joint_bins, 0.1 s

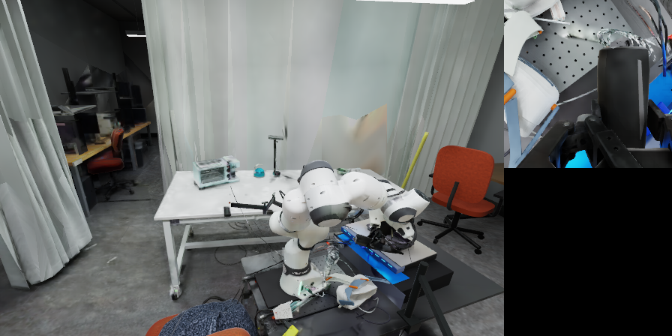R joints -124 -40 -73 -142 -18 110 38, 361 -50 204, -21 39 -90, 60 78 20, 47. Camera -458 -783 926, 28 90 -34, 95 -30 0

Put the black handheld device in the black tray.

135 132 126 130 131 133 132 17
